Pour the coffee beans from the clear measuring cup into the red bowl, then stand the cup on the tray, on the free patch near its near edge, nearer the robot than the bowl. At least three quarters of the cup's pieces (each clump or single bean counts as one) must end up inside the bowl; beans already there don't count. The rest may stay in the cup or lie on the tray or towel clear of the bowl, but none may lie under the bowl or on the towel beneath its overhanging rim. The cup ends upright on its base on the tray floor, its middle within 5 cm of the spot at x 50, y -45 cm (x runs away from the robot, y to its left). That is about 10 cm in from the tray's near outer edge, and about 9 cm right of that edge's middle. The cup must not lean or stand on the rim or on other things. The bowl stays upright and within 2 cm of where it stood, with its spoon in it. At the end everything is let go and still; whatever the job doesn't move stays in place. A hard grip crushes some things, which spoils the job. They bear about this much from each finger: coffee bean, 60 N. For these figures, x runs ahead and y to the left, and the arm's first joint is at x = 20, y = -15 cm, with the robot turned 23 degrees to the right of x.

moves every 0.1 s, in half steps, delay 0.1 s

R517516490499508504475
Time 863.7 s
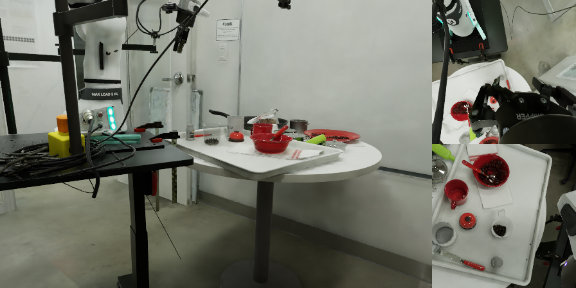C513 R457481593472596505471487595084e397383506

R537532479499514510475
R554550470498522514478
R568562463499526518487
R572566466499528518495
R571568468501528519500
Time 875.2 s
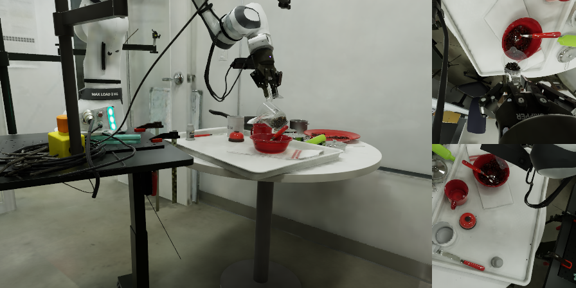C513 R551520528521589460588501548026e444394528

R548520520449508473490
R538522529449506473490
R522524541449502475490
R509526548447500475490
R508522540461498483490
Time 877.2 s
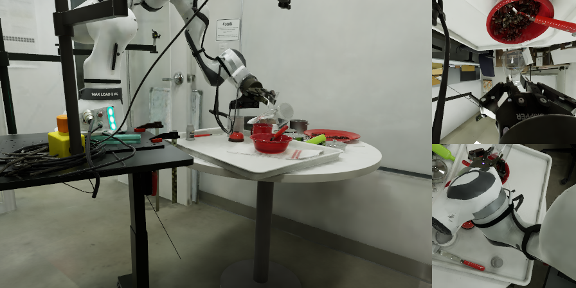C513 R553525541540531414591499542026e446422567

R503514505
R503512505
R501510504
R501506504
R499504504
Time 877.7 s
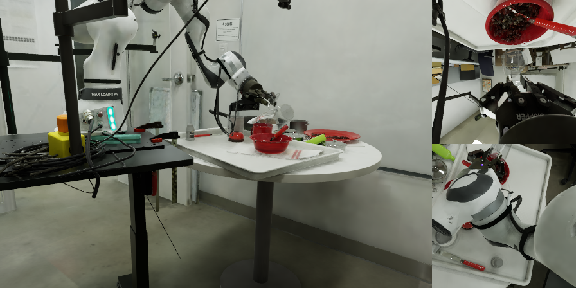C513 R553527542541530414591499542026e446423568

R499502502
hold
hold
hold
R495498495510500507490
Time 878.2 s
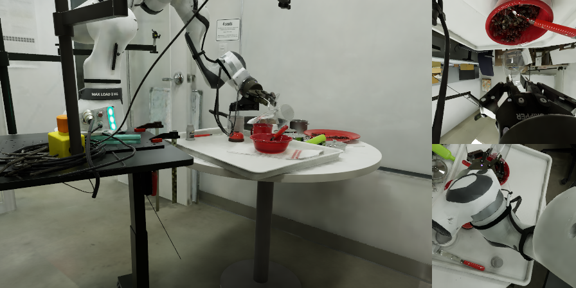C513 R553527542541529414590500543026e446423567

R490494491520500510490
R479488480535502516490
R466480466546504521490
R450476455553504525490
R439474452558506529490
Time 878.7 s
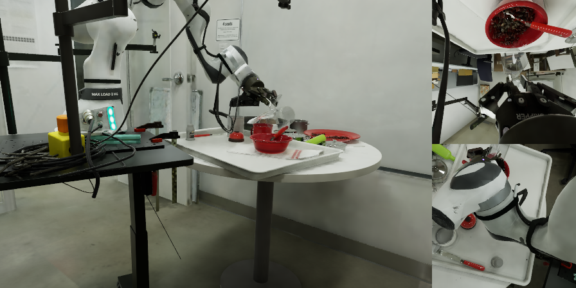C513 R554526541540542419590500544026e446417562

R426478452560504529490
R421482455560504529490
R417488456560504529490
R414490457560504529490
R414494457558502529490
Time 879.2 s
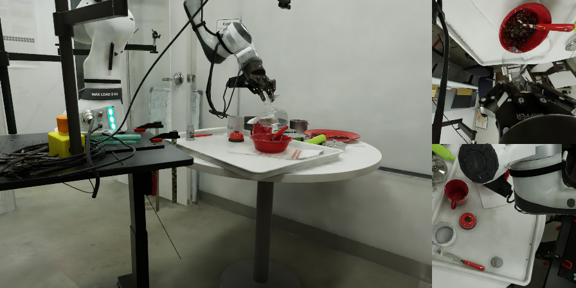C513 R548523533530571436590500543026e444400542

R416496460559502527490
R415502462559502527490
R416506466558502524490
R420514467558502524490
R421520470558502524490
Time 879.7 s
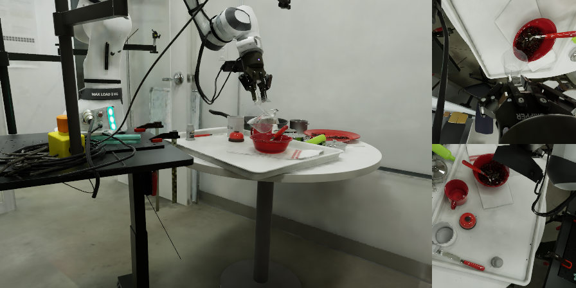C513 R538523523516592464590502543026e439391525

R425528471556502524490
R431532470554502521490
R437540472554502521490
R441544473554504521490
R447550475552504523490
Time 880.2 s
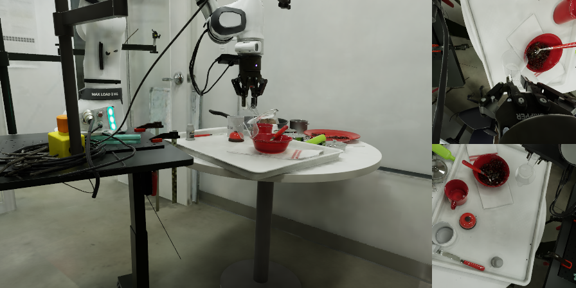C513 R528529516501600497590501544026e438389516

R451556476551502525490
R460562478551502525490
R472564482551502527490
R482566484551502527490
R489570489553504527490
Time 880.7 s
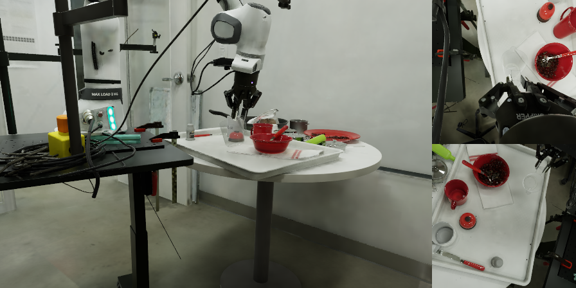C513 R519538509487595528590499544026e446393512

R498570493551504527490
R505566497545504525490
R510556501538504521490
R512546508534504518490
R513536512531504517490
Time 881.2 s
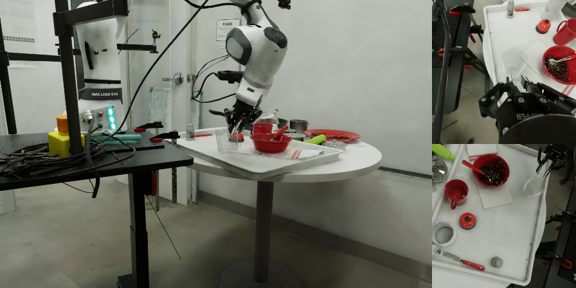C513 R516549505475582552590500544026e463404507

R513528512525504513490
R511524511518506511490
R509522513512506508490
R506518514509506507490
R504516516507506506490
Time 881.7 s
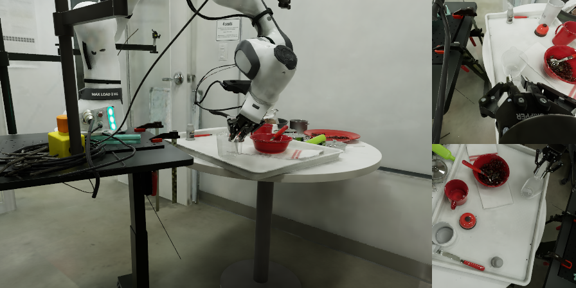C513 R517554505470575560589500545026e470412504

R504514516507506506490
R503514513505506504490
R503512513505506504490
R501512513505508504490
R501512513505508505490
